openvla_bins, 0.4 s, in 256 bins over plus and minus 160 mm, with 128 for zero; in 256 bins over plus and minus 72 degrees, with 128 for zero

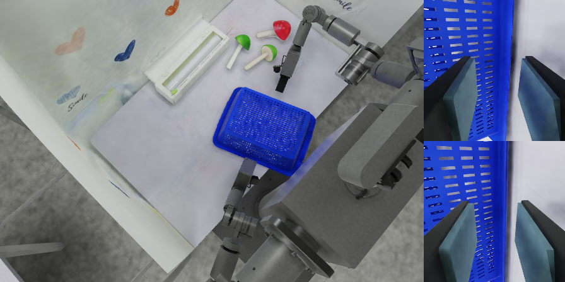R 267 -209 1276, -27 85 46, 28 -39 88, 25. L 131 90 1192, 30 -47 83, -27 79 55, 28. Camera 1234, 0 -27 -96

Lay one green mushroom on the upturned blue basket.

100 94 116 155 117 110 80 129 143 102 128 128 128 88
